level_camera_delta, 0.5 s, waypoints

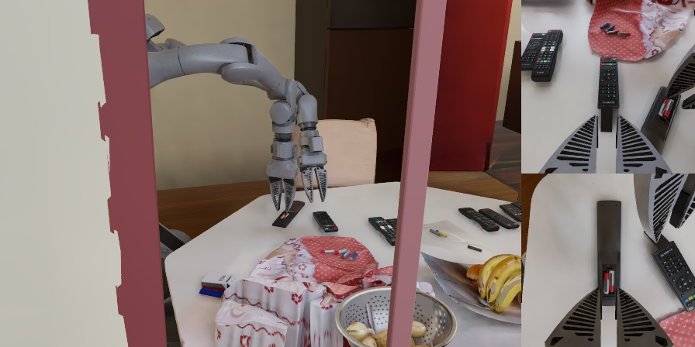R 75 778 1801, 0 100 0, 93 0 -37, 25. L 196 775 1873, 10 85 -51, -98 0 -19, 32. Camera 834, 0 34 94, 100 0 0

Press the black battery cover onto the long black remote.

R499456488524511505541 L505531491512503502501
